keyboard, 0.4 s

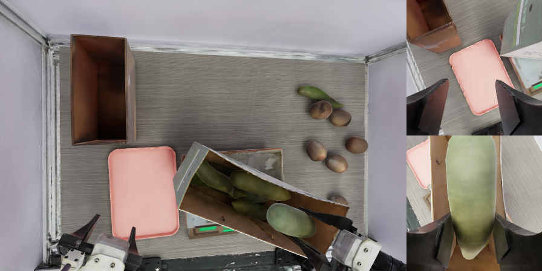R 264 443 -177, -72 58 38, 47 -1 88, 47. L -86 471 -172, 29 64 72, 93 0 -38, 65. Camera 852, 17 99 -1, 99 -17 0

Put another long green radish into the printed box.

R> a6 f56 k5 l10 x43 L> x1
